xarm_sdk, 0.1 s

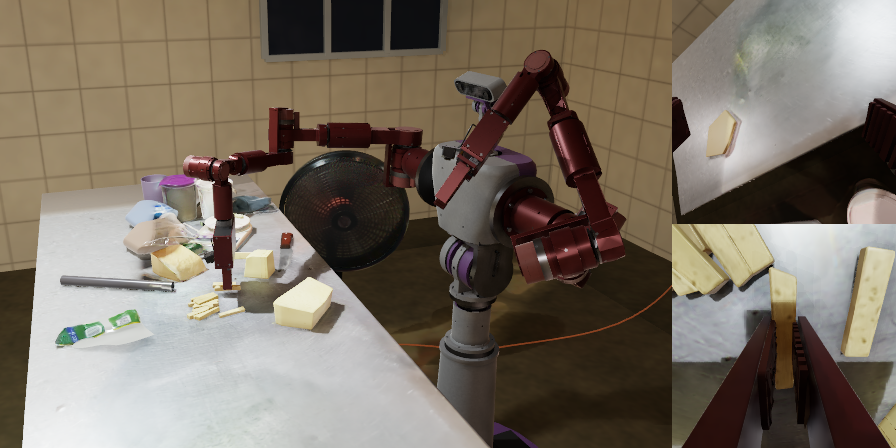R 613 -197 30, 0 0 -100, -34 -94 0, 7. L 362 380 394, 65 1 -76, -48 -77 -42, 92. Base. Camera 1047 1411 789, -39 -85 -34, -91 42 0
right.set_servo_cartesian([613.0, -196.9, 29.7, 179.9, 0.0, -19.6])
right.set_gripper_position(67)
left.set_servo_cartesian([362.3, 379.7, 393.9, -151.0, -29.5, -47.1])
left.set_gripper_position(850)
base.move(0.0, 0.0, 0.0)

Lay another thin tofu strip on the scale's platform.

right.set_servo_cartesian([613.4, -196.8, 39.0, 179.9, 0.0, -19.6])
right.set_gripper_position(55)
left.set_servo_cartesian([362.5, 379.5, 393.9, -151.0, -29.4, -47.1])
